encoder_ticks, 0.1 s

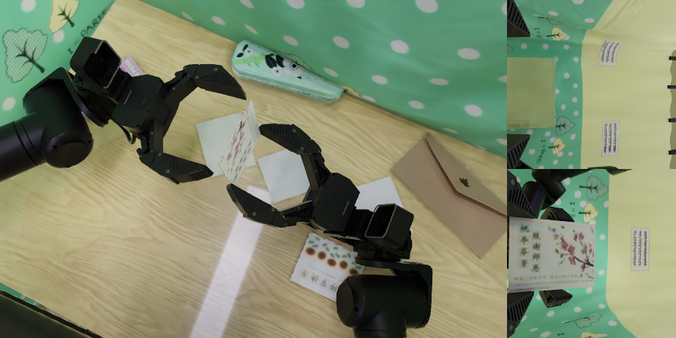R joints 7 -22 18 -99 -37 -17 71, 332 6 200, 6 95 31, 100 -6 0, 88. L joints -13 45 -40 -102 55 -20 -57, 341 13 257, 0 -95 30, -100 0 1, 108. Camera 184 -72 765, 23 9 -97, 38 -93 0
2127,1793,2248,926,1624,1857,2850,88,1896,2559,1595,889,2679,1819,1397,108

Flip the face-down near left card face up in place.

2148,1743,2257,884,1683,1882,2807,78,1950,2673,1636,807,2679,1815,1465,108
